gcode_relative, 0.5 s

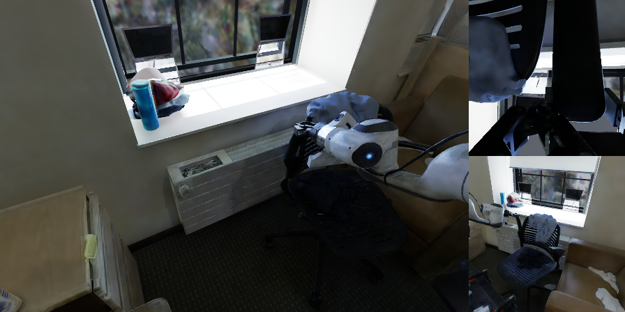R 716 481 93, 93 1 -37, 0 100 1, 54. Camera 39 886 583, 74 -14 -66, -18 -98 2

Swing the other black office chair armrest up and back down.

G91 G1 X-28.7 Y-1.4 Z-10.1 A0.1 B-1.5 C0.2 S14.6
